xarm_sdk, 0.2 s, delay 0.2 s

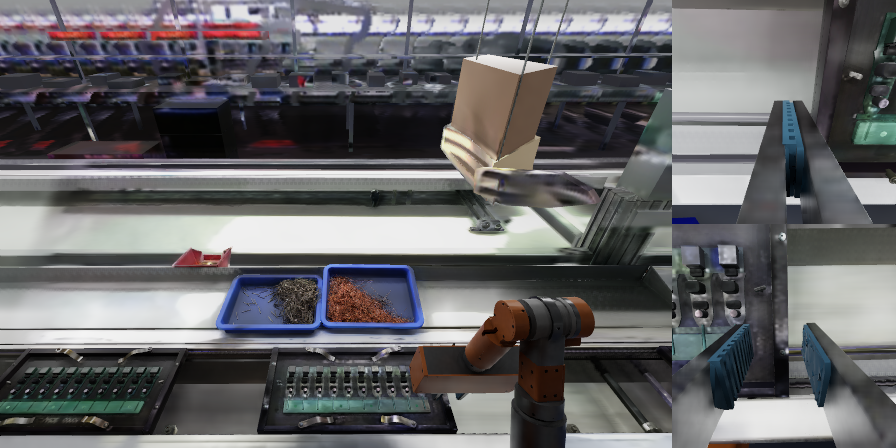R 386 -203 37, 27 0 -96, 0 -100 0, 34. L 408 698 29, -1 0 -100, 1 -100 0, 0. Base. Camera 53 2 607, 85 -1 -53, -1 -100 0
right.set_servo_cartesian([385.7, -203.0, 37.0, -179.9, -15.6, -0.2])
right.set_gripper_position(326)
left.set_servo_cartesian([408.4, 698.1, 29.2, 179.9, 0.4, 0.4])
left.set_gripper_position(0)
base.move(0.0, 0.0, 0.0)

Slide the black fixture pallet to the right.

right.set_servo_cartesian([388.8, -205.0, 32.7, -180.0, -15.6, -0.2])
right.set_gripper_position(324)
left.set_servo_cartesian([412.9, 697.3, 24.3, 179.9, 0.4, 0.4])
